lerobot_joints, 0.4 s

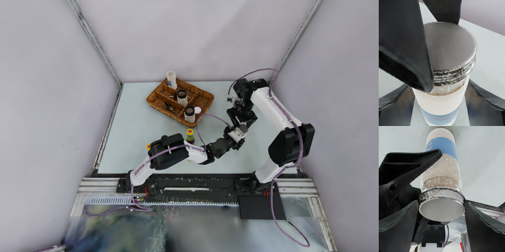R joints 16 98 92 -85 0 -6, 262 -237 175, 0 -1 -100, 37 -93 1, 58. L joints -71 130 71 57 -22 0, 255 -239 111, 66 -75 -2, -75 -66 -1, 59. Camera -119 10 848, 50 3 -87, 1 -100 -2
{"right_j1.pos": 15.9, "right_j2.pos": 98.2, "right_j3.pos": 92.1, "right_j4.pos": -84.8, "right_j5.pos": 0.3, "right_j6.pos": -5.6, "right_grip.pos": 68, "left_j1.pos": -71.2, "left_j2.pos": 130.2, "left_j3.pos": 71.1, "left_j4.pos": 57.2, "left_j5.pos": -21.9, "left_j6.pos": -0.4, "left_grip.pos": 69}

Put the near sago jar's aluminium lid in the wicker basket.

{"right_j1.pos": 14.4, "right_j2.pos": 99.3, "right_j3.pos": 97.6, "right_j4.pos": -88.6, "right_j5.pos": -0.6, "right_j6.pos": -7.0, "right_grip.pos": 20, "left_j1.pos": -71.3, "left_j2.pos": 130.2, "left_j3.pos": 71.3, "left_j4.pos": 57.1, "left_j5.pos": -22.7, "left_j6.pos": -0.1, "left_grip.pos": 20}
